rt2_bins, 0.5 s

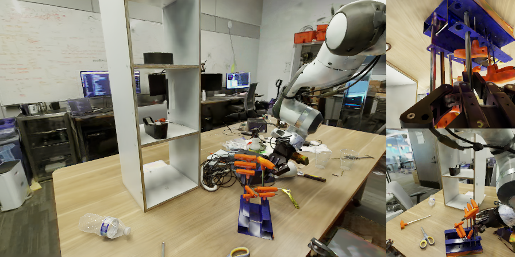R 478 -217 164, 11 70 -71, -98 19 4, 9. Camera 80 429 587, 78 -55 -29, -58 -82 -1

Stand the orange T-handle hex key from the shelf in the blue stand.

0 128 128 128 128 128 128 255
